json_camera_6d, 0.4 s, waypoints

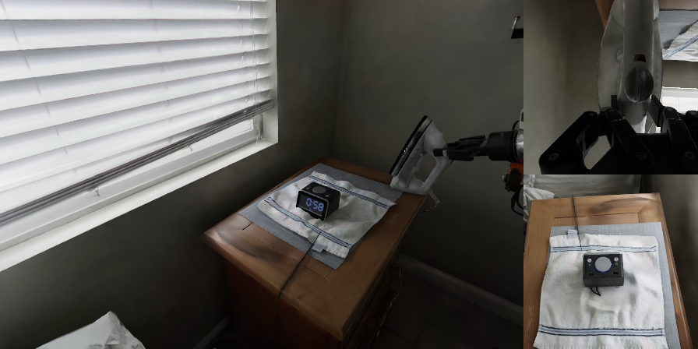R 528 -72 774, -60 0 80, -74 39 -55, 42. Camera 479, -5 -88 -47
{"arm": {"position": [0.528, -0.072, 0.774], "rotation": [0.316, 0.919, 0.235, -0.736, 0.393, -0.551], "gripper": 0.042}}

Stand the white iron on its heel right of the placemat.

{"arm": {"position": [0.522, -0.066, 0.773], "rotation": [0.317, 0.921, 0.226, -0.722, 0.388, -0.573], "gripper": 0.082}}
